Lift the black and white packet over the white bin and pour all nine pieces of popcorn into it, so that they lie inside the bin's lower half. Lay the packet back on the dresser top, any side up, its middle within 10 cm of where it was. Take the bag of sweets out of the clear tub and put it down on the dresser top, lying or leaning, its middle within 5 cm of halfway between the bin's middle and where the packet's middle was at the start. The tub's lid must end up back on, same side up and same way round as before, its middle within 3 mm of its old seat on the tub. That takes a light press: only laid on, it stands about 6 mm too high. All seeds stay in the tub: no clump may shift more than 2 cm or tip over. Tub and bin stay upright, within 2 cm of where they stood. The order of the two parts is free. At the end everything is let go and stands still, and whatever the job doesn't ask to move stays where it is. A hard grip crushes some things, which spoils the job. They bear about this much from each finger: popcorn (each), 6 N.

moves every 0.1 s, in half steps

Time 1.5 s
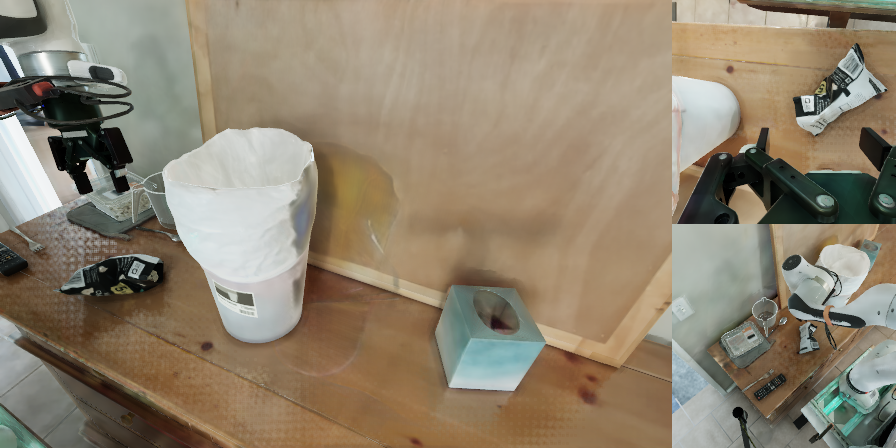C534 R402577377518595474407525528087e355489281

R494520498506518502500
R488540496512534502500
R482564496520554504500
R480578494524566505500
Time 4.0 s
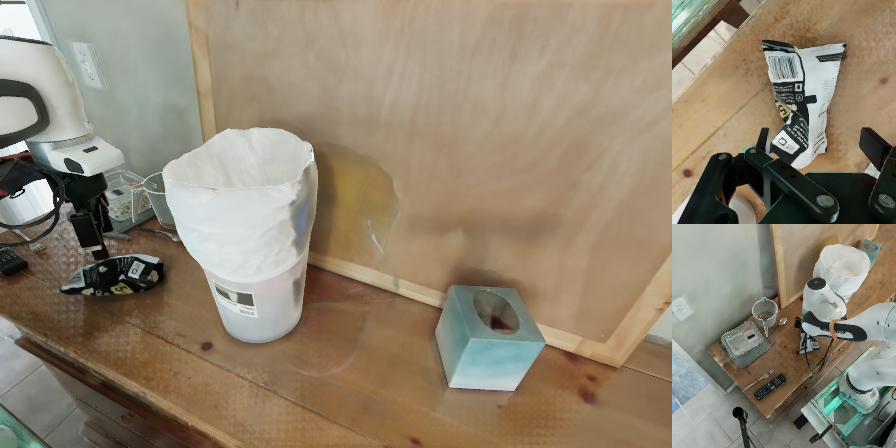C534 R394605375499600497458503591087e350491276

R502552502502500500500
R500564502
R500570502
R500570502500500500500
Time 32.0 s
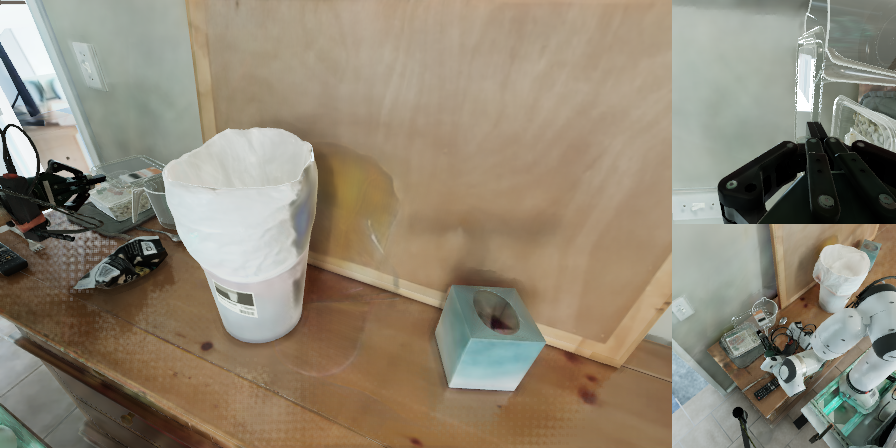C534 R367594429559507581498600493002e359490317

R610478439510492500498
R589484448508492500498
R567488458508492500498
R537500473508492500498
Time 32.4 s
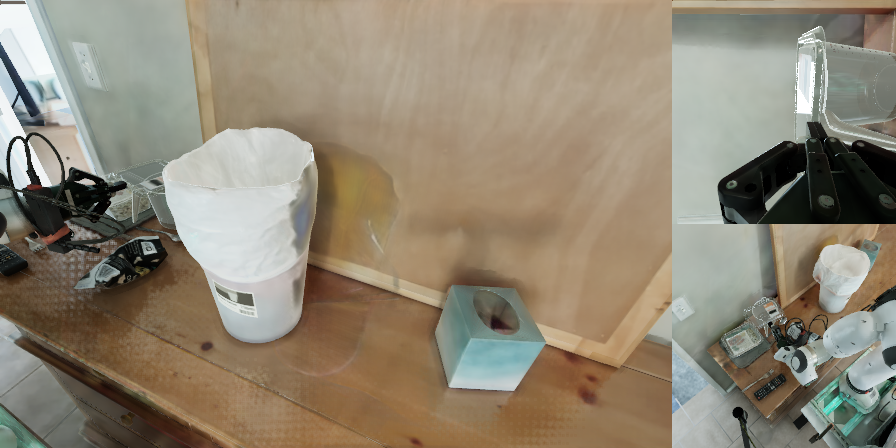C534 R382594422558505581498600495002e356488308

R516510486508492500498
R502518494506494500498
R496524500508494500498
R494520504508494502498
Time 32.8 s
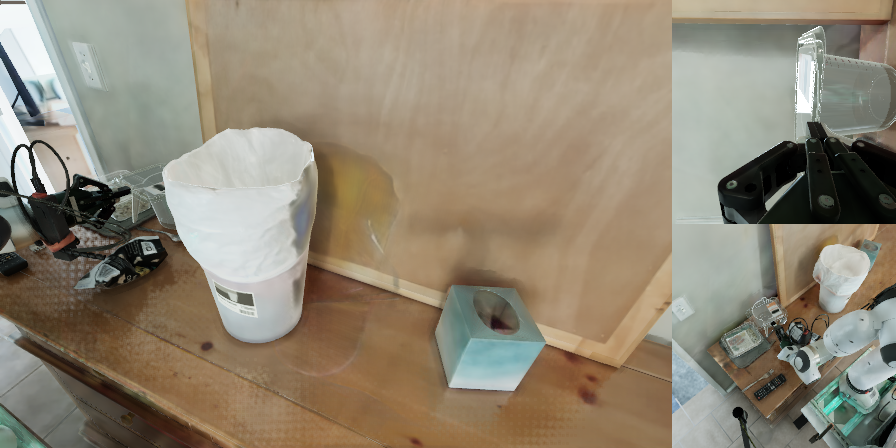C534 R384597420558504581500600495002e357488309

R492514506506494502498
R492506506506494502498
R492502506506496502498
R492502506506496502498
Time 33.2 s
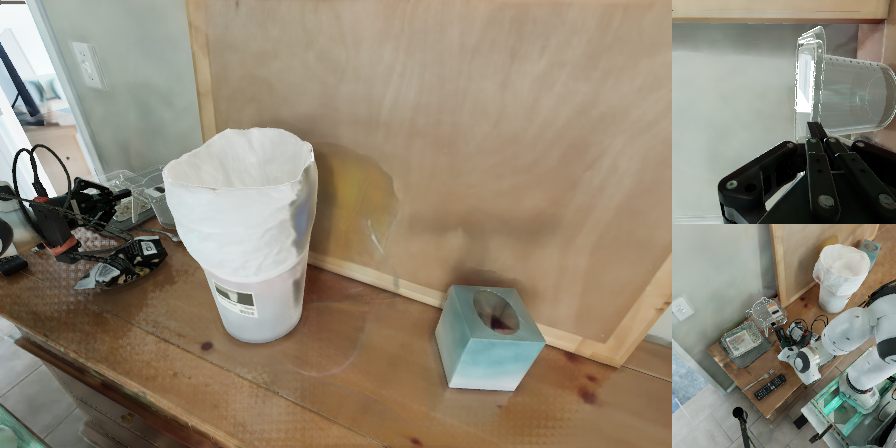C534 R384598420558504582500600496002e359489312

R492502506506496502498
R492502506504496502498
R494500504
R496500502
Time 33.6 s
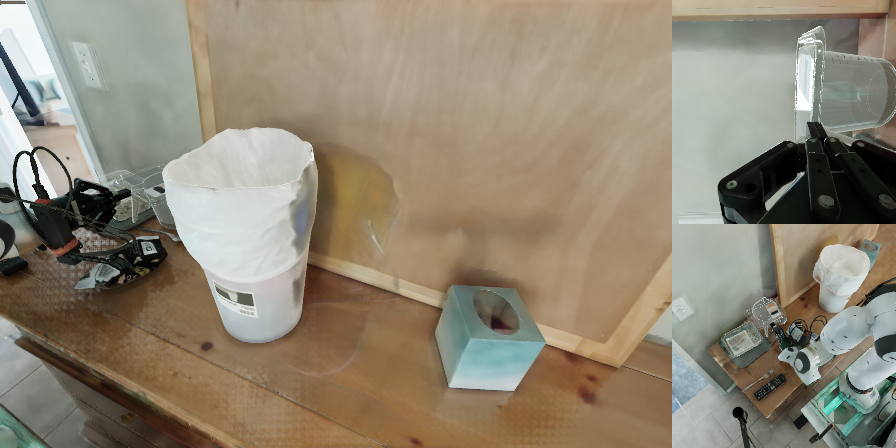C534 R383598421556503583499600497002e359489314

hold
hold
hold
R500500500500500500530
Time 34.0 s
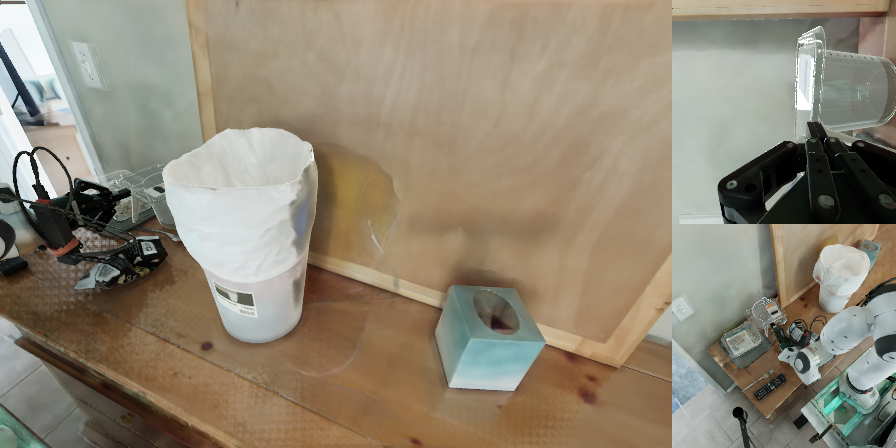C534 R383598421556503583499600498003e360489314

R500500500500500500530
R500498500500500500527
R500496500500500500518
R502496500500500500510
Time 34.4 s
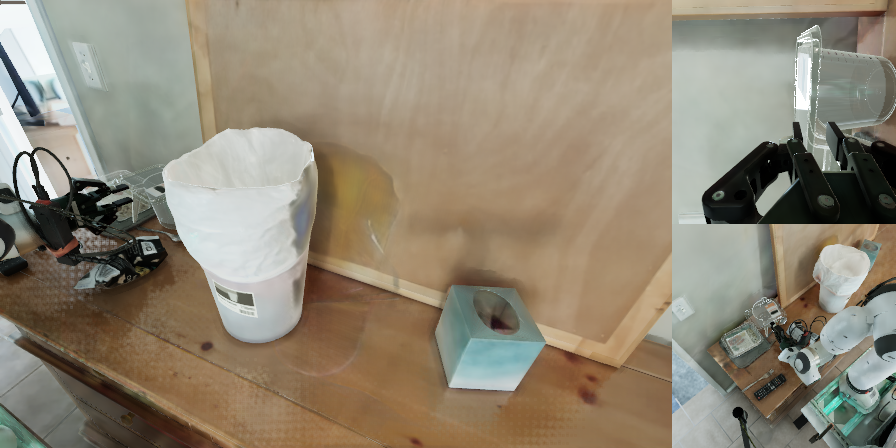C534 R383599421556503583498600497031e360489314

R502496500
R502496500
R500496500
R500496500
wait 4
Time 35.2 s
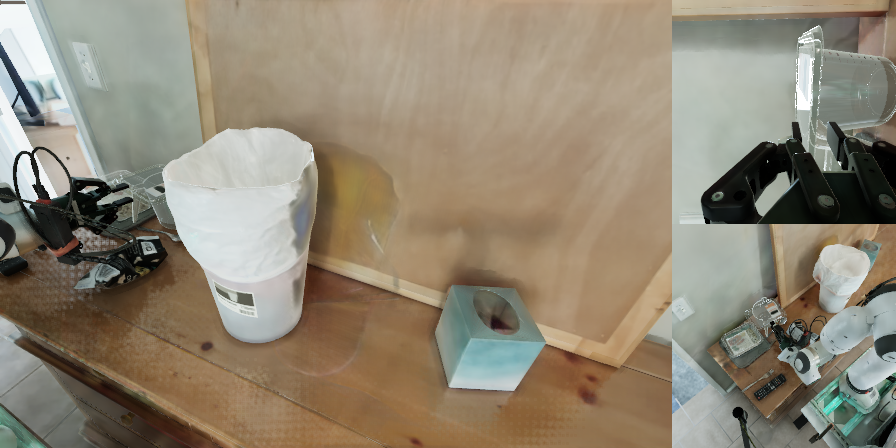C534 R383598421556503583498600498031e359489313

R488498482496498502500
R477498465492498506500
R465492459486500510500
R457482455482500514500
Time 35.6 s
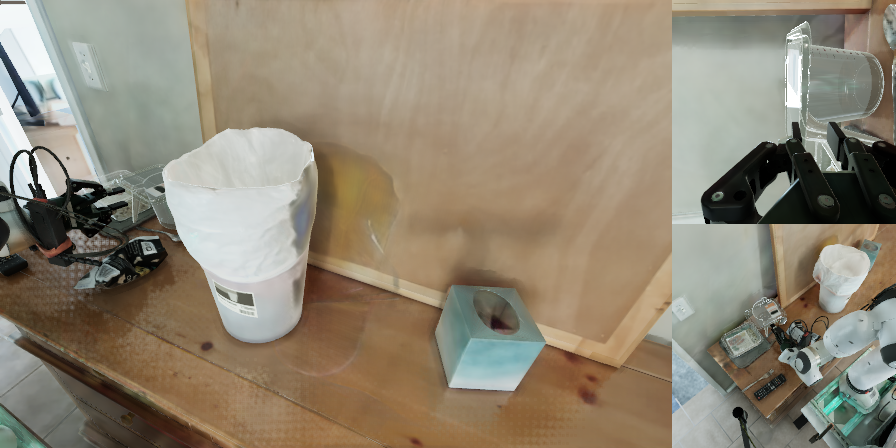C534 R380601419555512583493599491031e355488307

R448472483470500519500
R446464509459500523500
R445458537451502529500
R441460557447502533500
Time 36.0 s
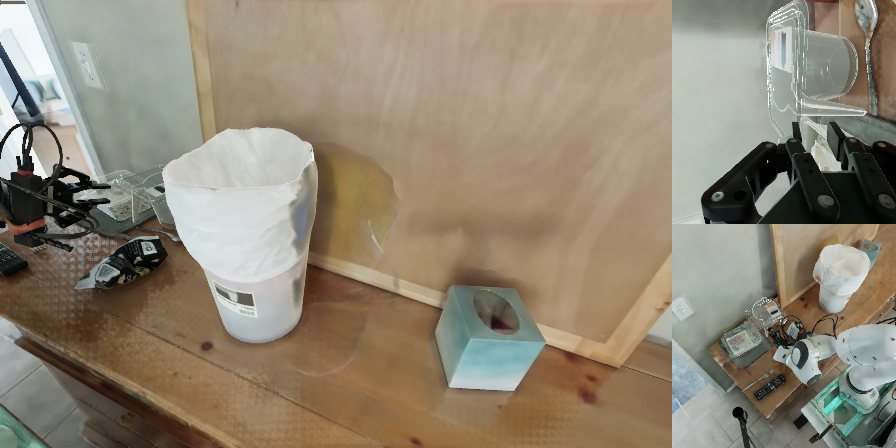C534 R371597419552536578479593470031e348489292

R438470569443500537500
R444486567445500535500
R463500555455498529500
R465514553453496529500
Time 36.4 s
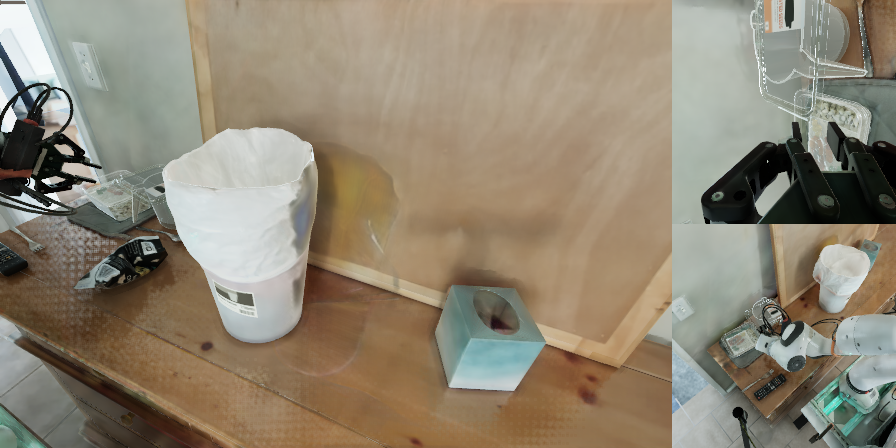C534 R363591428544560566465580451031e350488292

R475528539461496523500
R467532543455496525500
R471536533461496521500
R465542541451496527500
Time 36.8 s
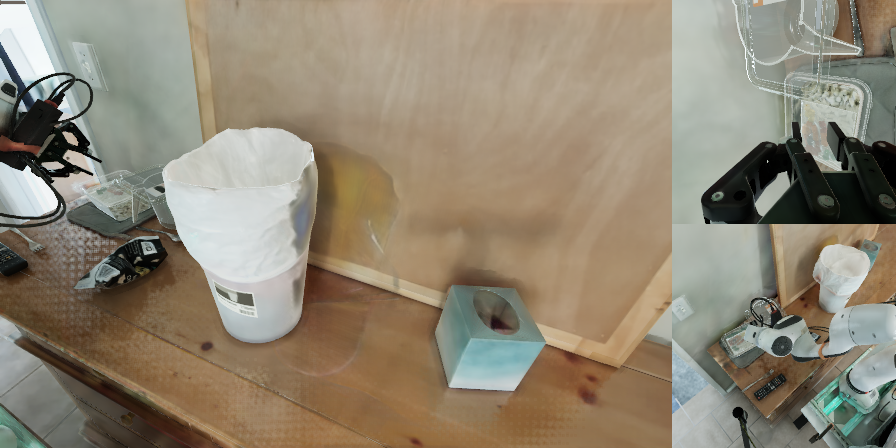C534 R359590434535575556457566439031e355487298

R463550545441498531500
R459564551431498536500
R453578557427496540500
R453592559425494542500
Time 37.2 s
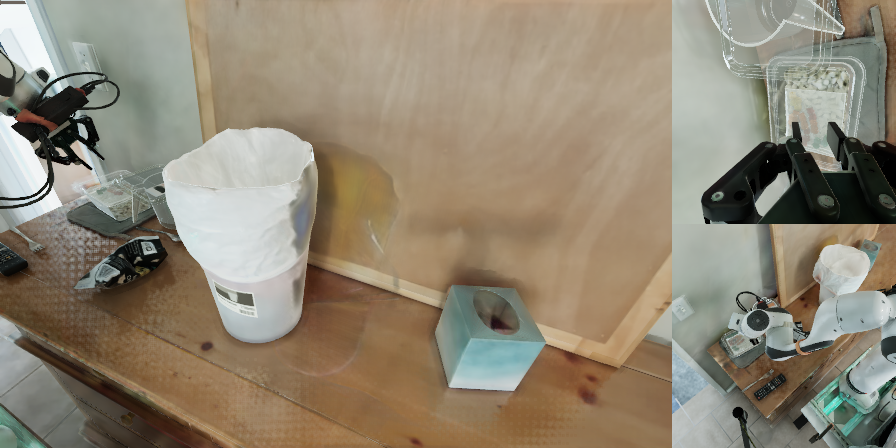C534 R355591441522591535447541426031e361488310

R453600559425494542500
R455596551433492538500
R457588543443492535500
R461570523457492525500
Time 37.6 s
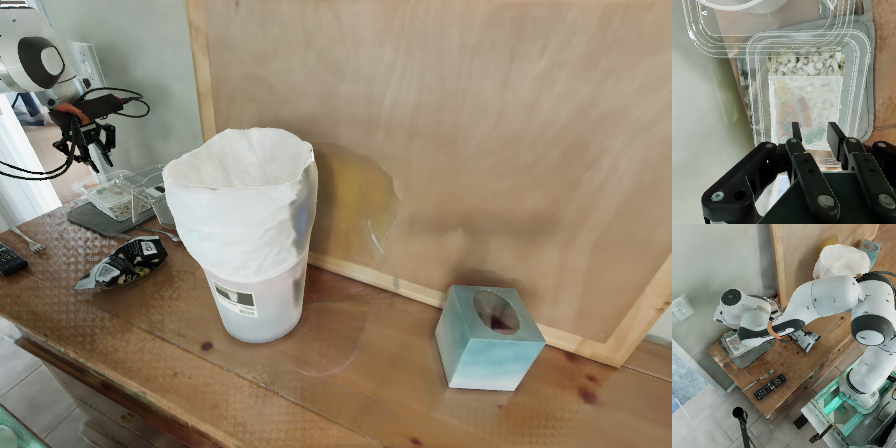C534 R352599449506599511443513419031e368494329

R468554505470494517500
R472542491478494511500
R474534479482494508500
R475530475482494508500
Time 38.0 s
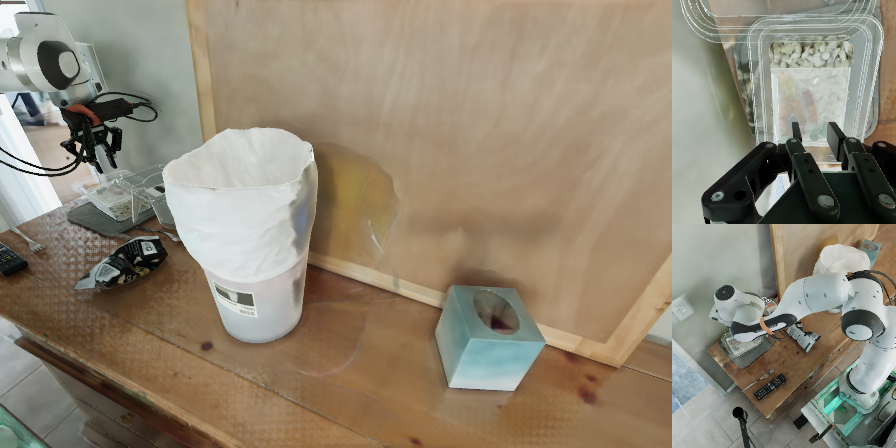C534 R351601452503600507443507418031e370497336

R475532473482494508500
R478530479486494506500
R488524488490496504500
R498514494
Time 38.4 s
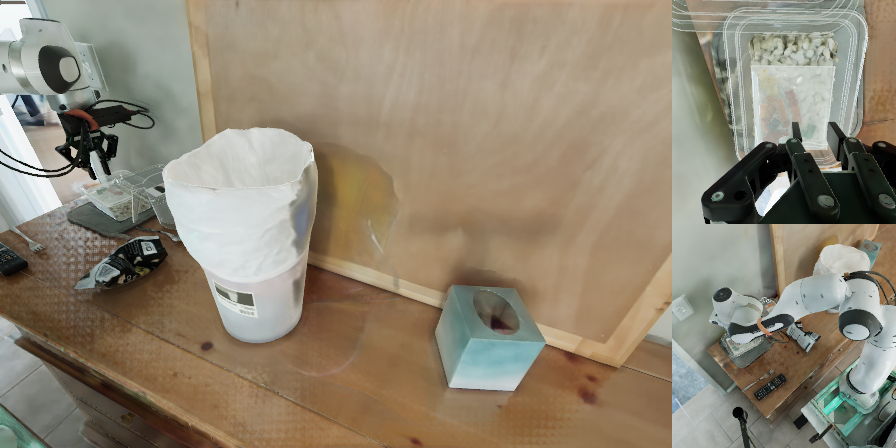C534 R348605449500600500445500417031e370498338

R504504498
R504498500
R502494500
R500496498
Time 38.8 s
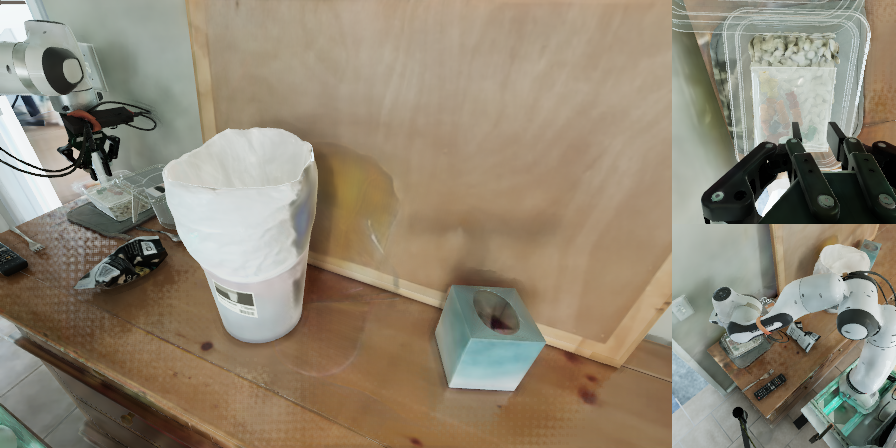C534 R349605450499600499445499417031e370498338

hold
hold
R502498496
R502498496
R502498496
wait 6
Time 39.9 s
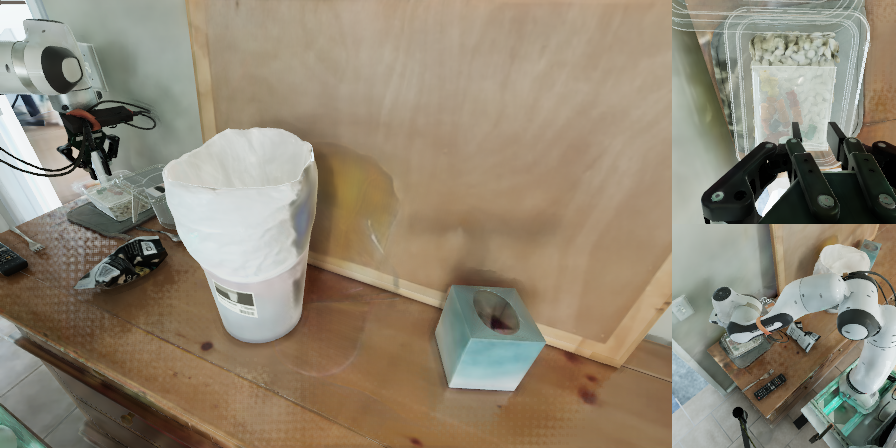C534 R348605450500600500445499417031e370498338

hold
hold
hold
hold
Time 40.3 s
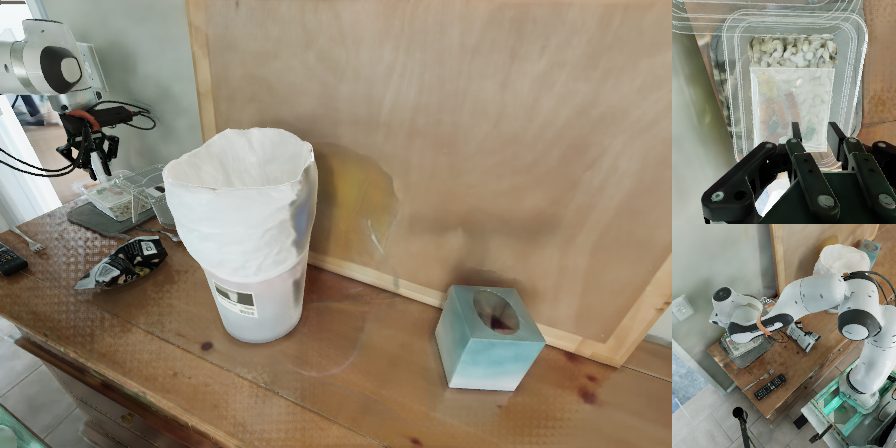C534 R349605449500600499445499417031e370498338

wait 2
R498518502500502500500
R498538502500504500500
R496554504
R494566510504506500500
R494562516
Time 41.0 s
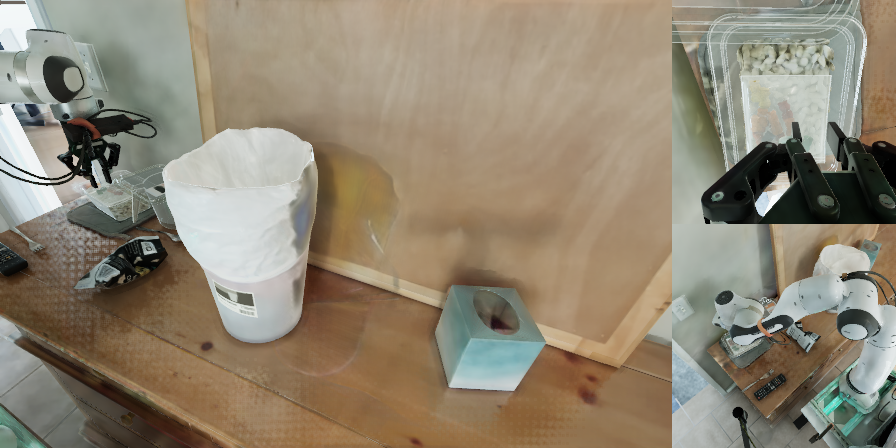C534 R349610447500600498443498418031e370499339

R496556518
R498546520
R499540522
R499530522
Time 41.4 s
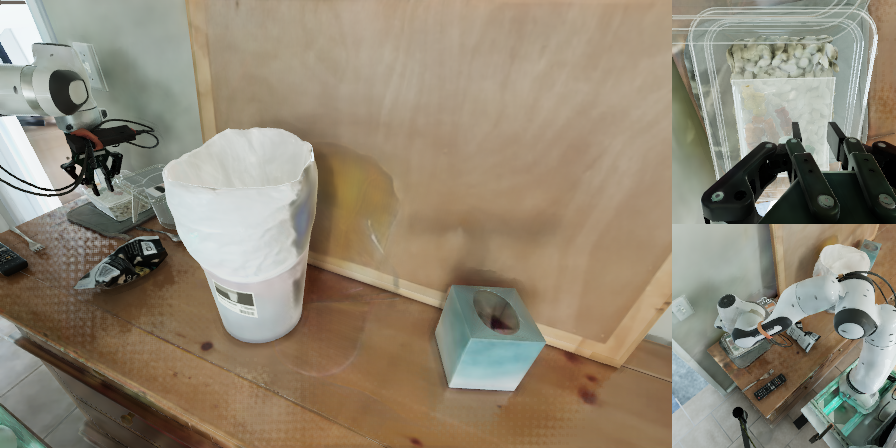C534 R348615447499600498442498418031e371500340

R499524522
R499520522
R499518522
R498516518
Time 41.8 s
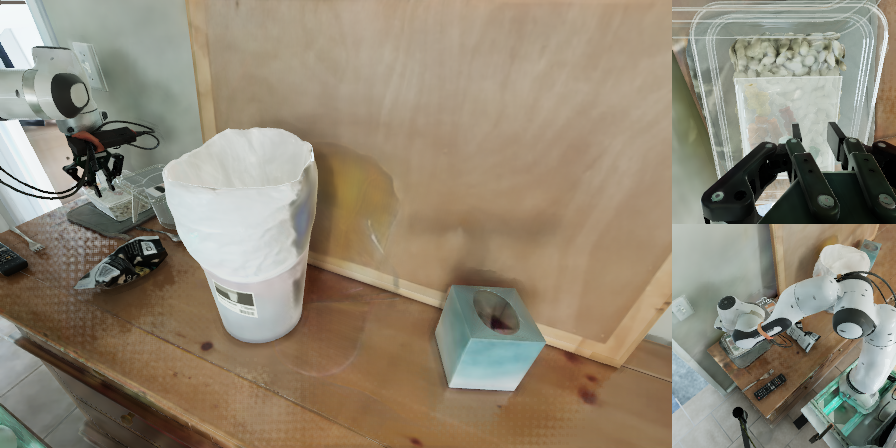C534 R348617448500600500442500418031e371500341

R498512514
R498508510
R498508508
R498508506498500500468
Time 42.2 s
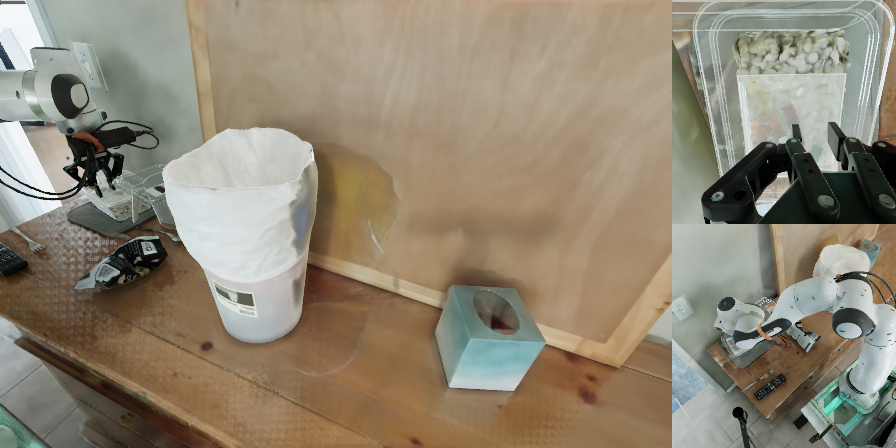C534 R348617449500600501442501418031e371501342

R500508506498500500468
R498508502498500502471
R496510498498500502480
R498510496498500502486
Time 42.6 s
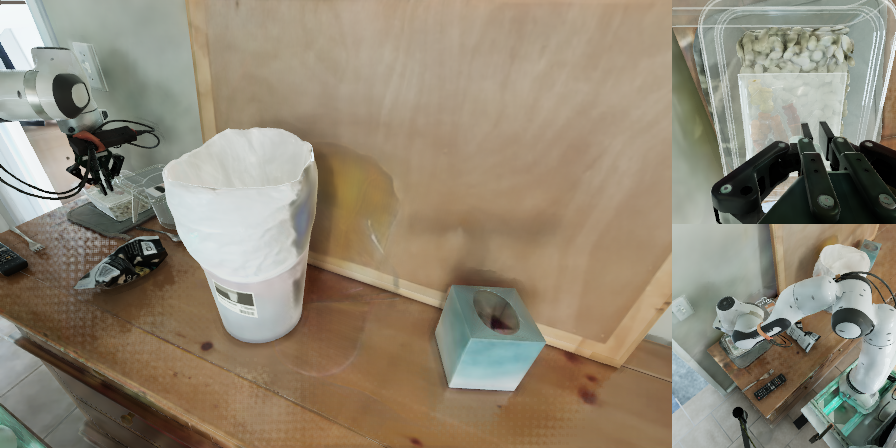C534 R348617450501600501442501418013e371501342

R498510496498500502486
R498510496498500502486
R498508496
R498508496
R498508496
R498508496
R498492488
R498476480
R499452476
R499430474
R493382468
R487342464
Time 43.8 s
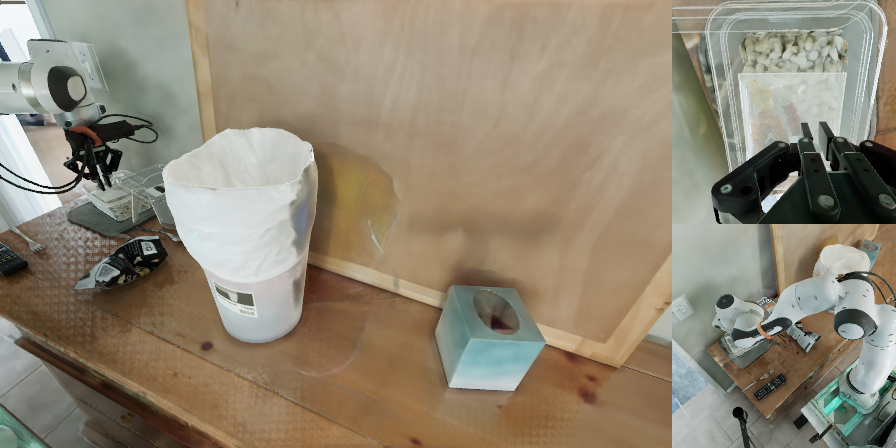C534 R348613449501600501442502419013e370500340

R493322452496502500490
R501322440498504500490
R530360417498514500490
R554398397498522498490
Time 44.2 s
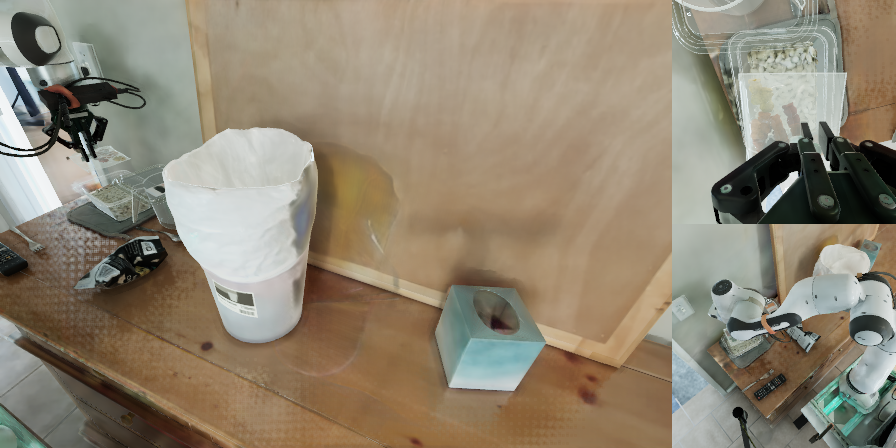C534 R349589445502600502437503422013e367493328

R585446372498534496490
R606478352498544496490
R616494339500550494490
R620498335504554492490
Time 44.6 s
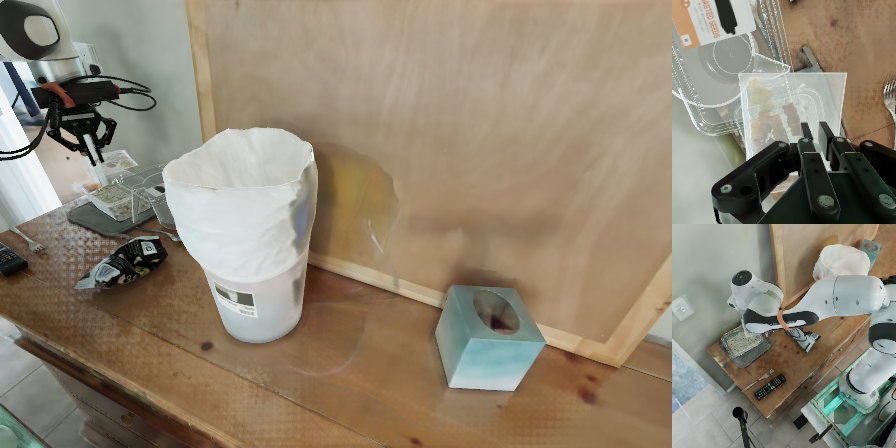C534 R366587429505600499423504437013e364489313

R618498339506554492490
R614498341508554492490
R612498343510554492490
R612500347510554492490
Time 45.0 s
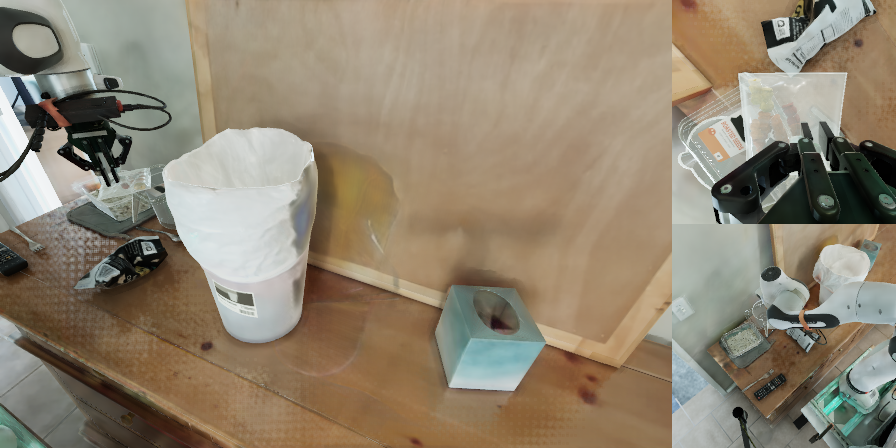C534 R385589409510599498409508460013e359487297

R612502349510556490490
R612502351510556490490
R609508357510552488490
R611514363510550488490
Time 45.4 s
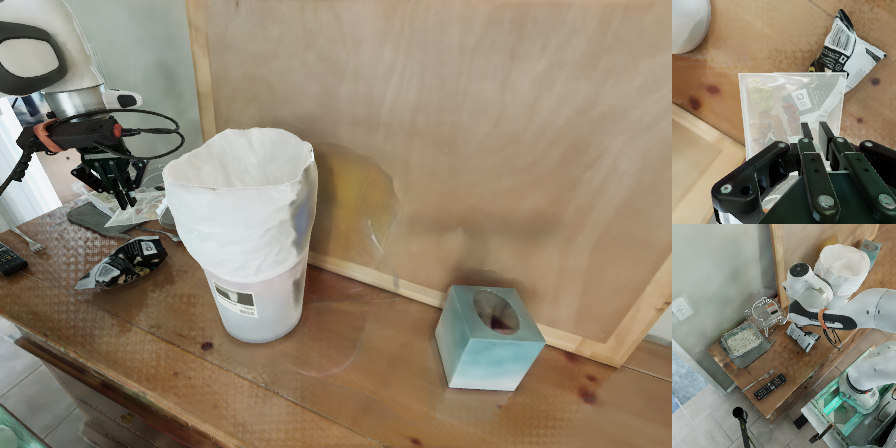C534 R403591389512599497402512487013e353488285

R603536378508542488490
R595556394506536488490
R578592422504524492490
R565620446502514494490
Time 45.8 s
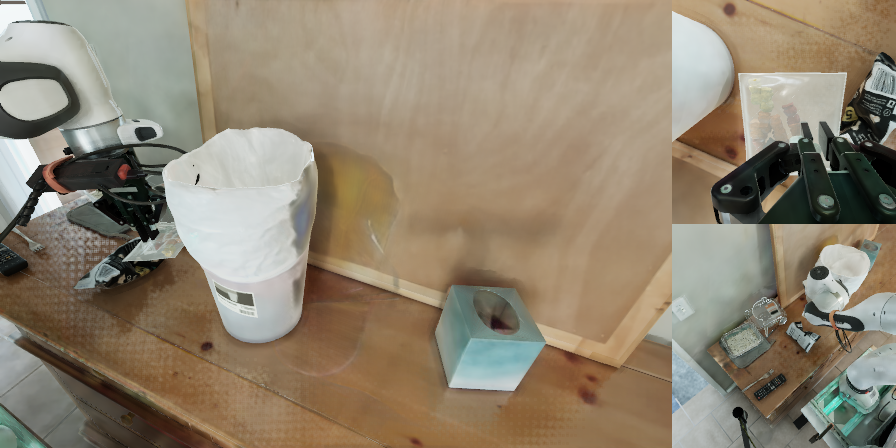C534 R417601376516599497401516504013e351489283

R553626465502506496490
R549624477
R538602485
R534580491
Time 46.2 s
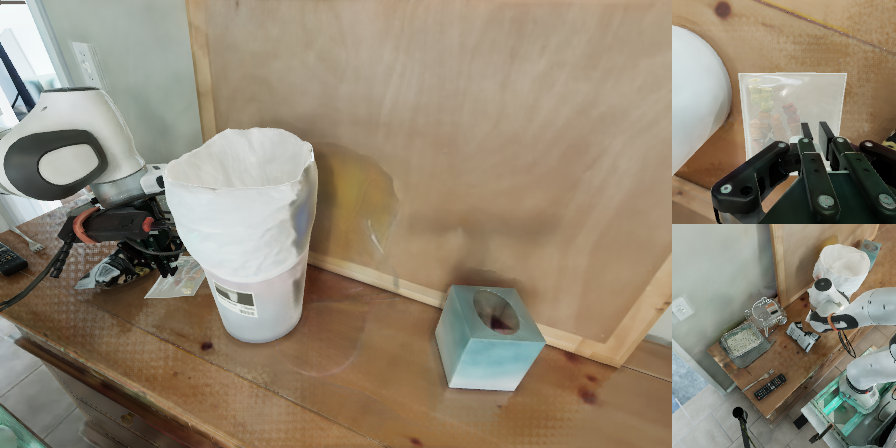C534 R423619372517599498402517506013e359487292

R524558495
R516542494
R512522496
R510508494
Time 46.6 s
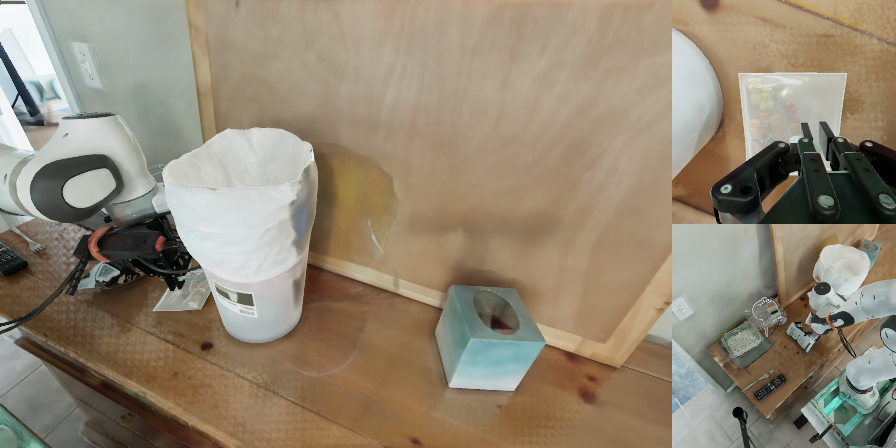C534 R425627372516599498401516506013e365487299

R510496494
R510494494
R510494494
R510494494
R508494494
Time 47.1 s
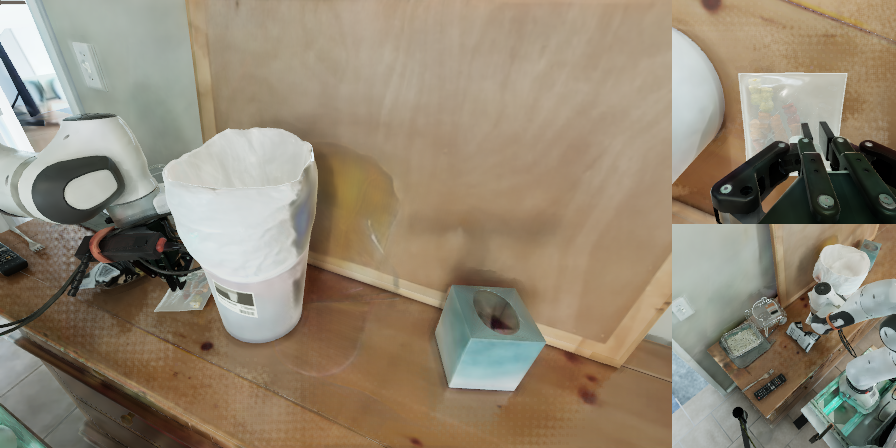C534 R425627372517599498402517506014e365487299

R504494496
R502494496
R500494498
R500494498
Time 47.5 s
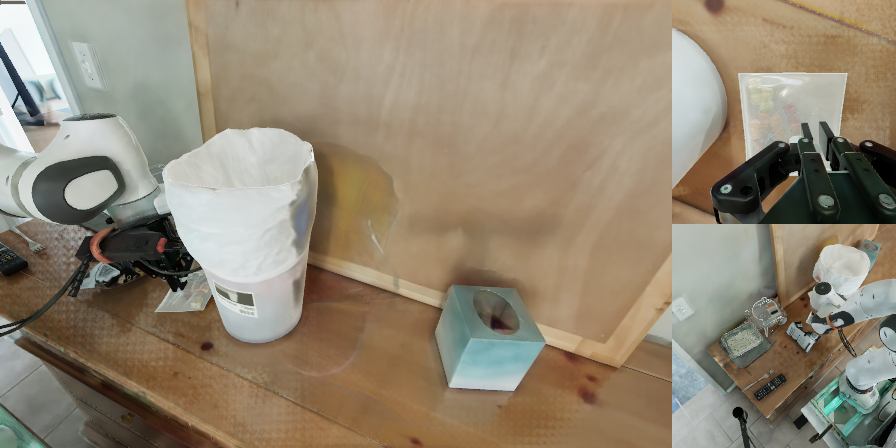C534 R426627372517599498402517506014e365487300

R500494498
R498496498
R498498498
R498498496
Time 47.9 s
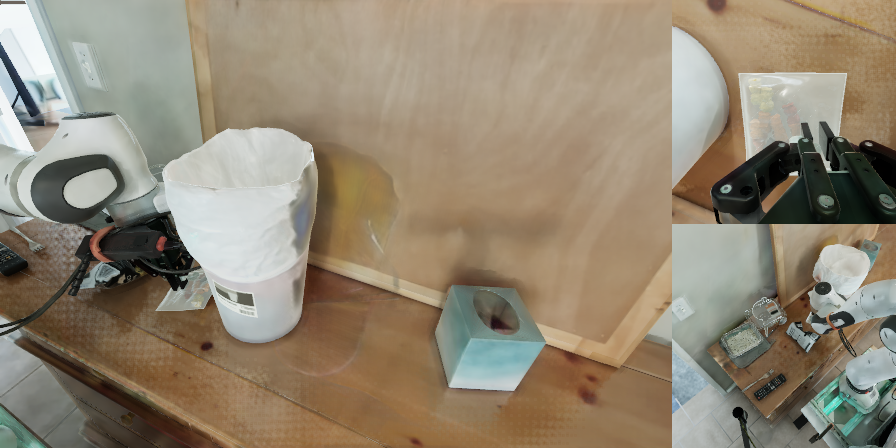C534 R426626372517598498402518506014e364487299

R498500496
R498500496
R496500496
R498500496
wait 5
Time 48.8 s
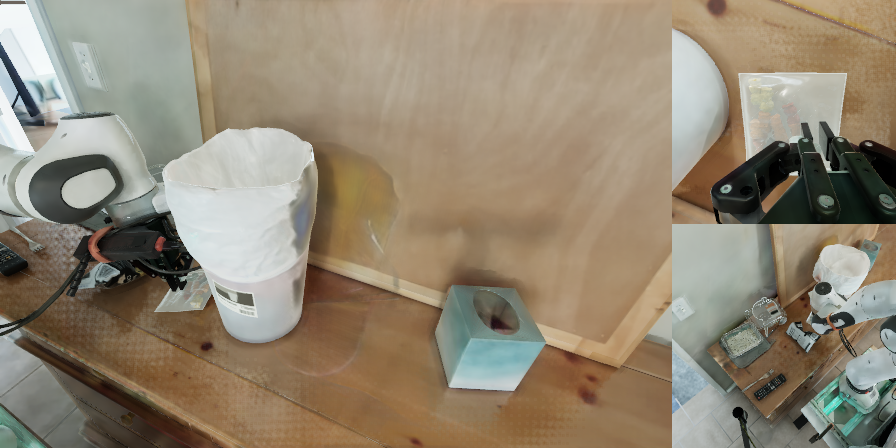C534 R426626372517598498402518506014e364487299

hold
R500504500
R500508502
R500508502500500500514
R500508502500500500508
R500508502500500500508
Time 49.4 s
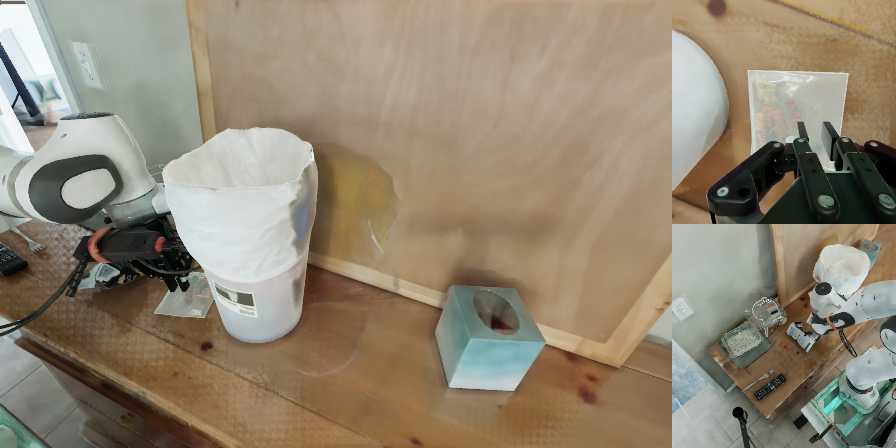C534 R426626371518598497402518506022e364487299

R500508502
R500508502
R500506504
R500506504
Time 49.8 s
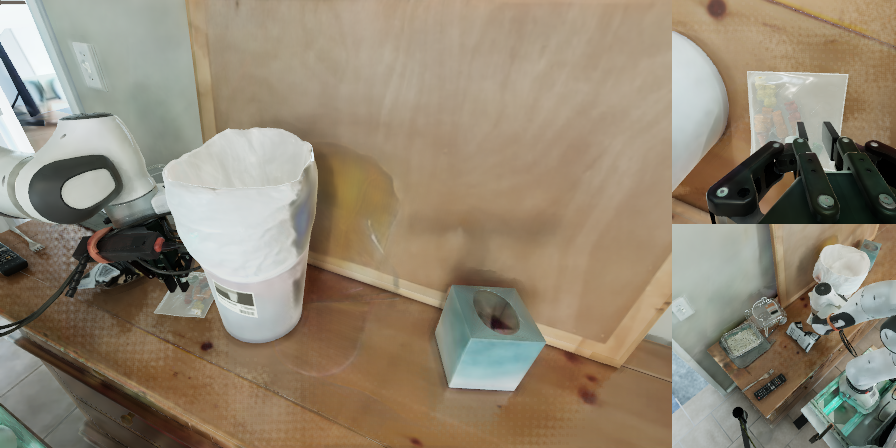C534 R426626371518598497402518506021e364487299

R500506504
R500506504
R502504504
R502502506
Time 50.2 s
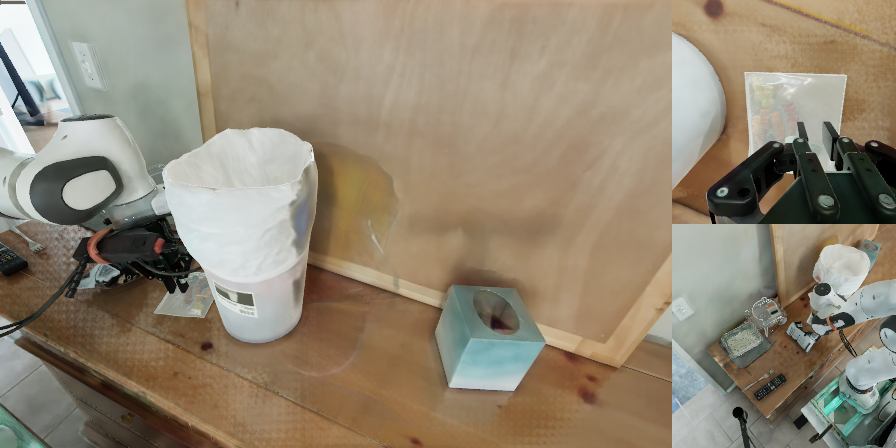C534 R425627371517598497402518506021e364487299

R504500506
R498468506
R490434506
R466388509
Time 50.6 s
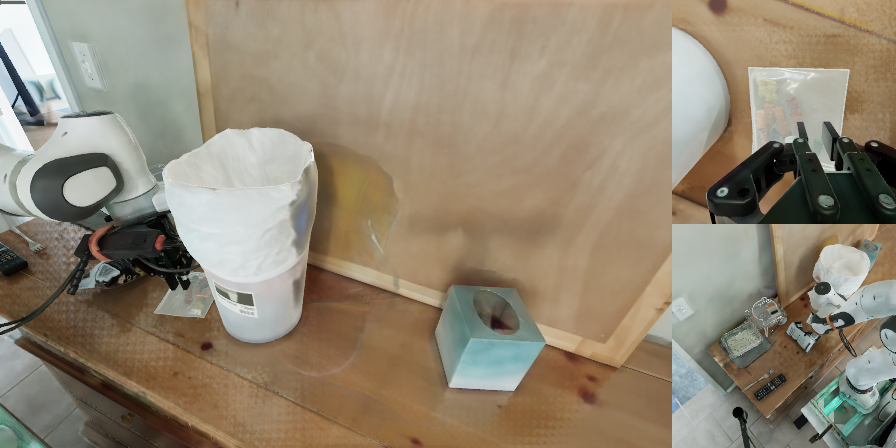C534 R426624372518598497402518507021e363487297

R438350511
R427340528496494498500
R425346544492488496500
R440378575482480492500
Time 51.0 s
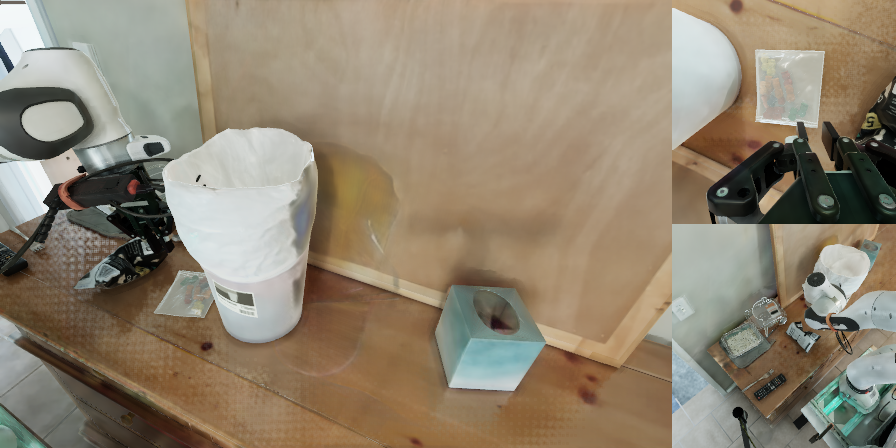C534 R419603379522597495403523504021e353488288

R454408603476476489500
R469434623470474479500
R479450636469472473500
R481462638473470463500
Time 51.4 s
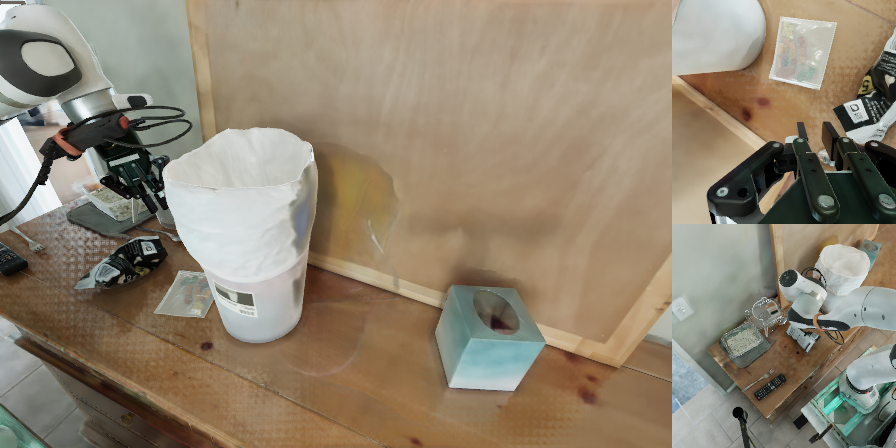C534 R415591395539592489408537486021e355488295

R481466634479468457500
R477468621487466452500
R471466609495464448500
R464468591503462448500
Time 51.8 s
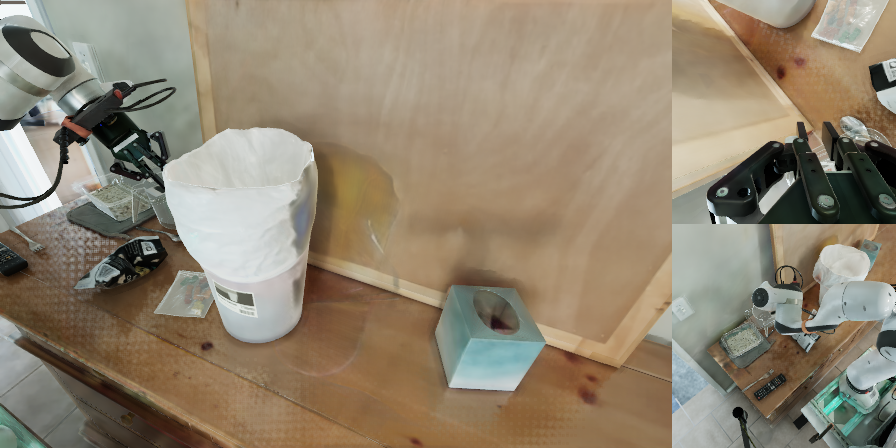C534 R412587415563578497426559467021e361487307

R458470577509460448500
R453474559517458452500
R447480545525454455500
R439490523531450463500
